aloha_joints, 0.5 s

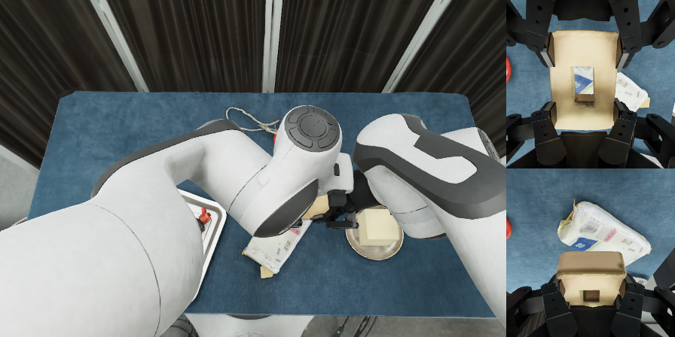R joints 17 -2 -15 -148 53 131 3, 415 -131 154, -2 61 -79, -100 -4 0, 57. L joints -19 8 -19 -132 5 140 1, 413 -75 158, 1 0 -100, -100 -4 -1, 59. Camera 208 -16 859, 37 3 -93, 4 -100 -1
[-0.333, 0.144, -0.330, -2.301, 0.079, 2.441, 0.023, 0.70, 0.288, -0.030, -0.261, -2.584, 0.930, 2.295, 0.047, 0.67]

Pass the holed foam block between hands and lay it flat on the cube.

[-0.340, 0.146, -0.326, -2.295, 0.070, 2.430, 0.031, 1.00, 0.290, -0.033, -0.262, -2.586, 0.926, 2.299, 0.053, 0.20]
